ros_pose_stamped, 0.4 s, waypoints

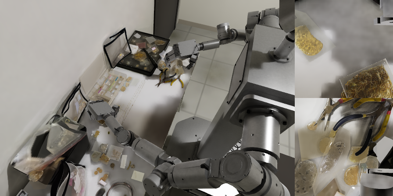R 362 -267 125, 6 -1 -100, -100 0 -6, 89, tips -59 -44 148, -87 -146 147, -62 -165 144, -6 -90 63. L 657 213 23, 0 21 -98, 99 -11 -2, 79, tips -59 69 138, -74 155 130, -54 185 130, -11 105 33. Camera 212 605 954, 23 -54 -81, -92 -39 0
right_pose: {position: {x: 0.3617, y: -0.2671, z: 0.1251}, orientation: {x: -0.708, y: 0.706, z: -0.024, w: 0.017}}
right_gripper: {position: 0.0891}
right_thumb: {thumb_x: -0.0588, thumb_y: -0.0442, thumb_z: 0.1480}
right_index: {index_x: -0.0866, index_y: -0.1457, index_z: 0.1466}
right_middle: {middle_x: -0.0624, middle_y: -0.1650, middle_z: 0.1440}
right_ring: {ring_x: -0.0057, ring_y: -0.0900, ring_z: 0.0634}
left_pose: {position: {x: 0.6569, y: 0.2134, z: 0.0228}, orientation: {x: -0.740, y: -0.664, z: -0.069, w: 0.078}}
left_gripper: {position: 0.0791}
left_thumb: {thumb_x: -0.0594, thumb_y: 0.0689, thumb_z: 0.1384}
left_index: {index_x: -0.0736, index_y: 0.1548, index_z: 0.1296}
left_middle: {middle_x: -0.0538, middle_y: 0.1849, middle_z: 0.1296}
left_ring: {ring_x: -0.0107, ring_y: 0.1047, ring_z: 0.0334}

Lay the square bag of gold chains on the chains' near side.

right_pose: {position: {x: 0.3597, y: -0.2662, z: 0.1217}, orientation: {x: -0.706, y: 0.707, z: -0.026, w: 0.016}}
right_gripper: {position: 0.0908}
right_thumb: {thumb_x: -0.0587, thumb_y: -0.0448, thumb_z: 0.1478}
right_index: {index_x: -0.0864, index_y: -0.1454, index_z: 0.1466}
right_middle: {middle_x: -0.0621, middle_y: -0.1645, middle_z: 0.1440}
right_ring: {ring_x: -0.0057, ring_y: -0.0902, ring_z: 0.0640}
left_pose: {position: {x: 0.6578, y: 0.2124, z: 0.0145}, orientation: {x: -0.742, y: -0.663, z: -0.066, w: 0.076}}
left_gripper: {position: 0.0578}
left_thumb: {thumb_x: -0.0572, thumb_y: 0.0784, thumb_z: 0.1317}
left_index: {index_x: -0.0674, index_y: 0.1419, index_z: 0.1268}
left_middle: {middle_x: -0.0471, middle_y: 0.1716, middle_z: 0.1298}
left_ring: {ring_x: -0.0108, ring_y: 0.1047, ring_z: 0.0332}
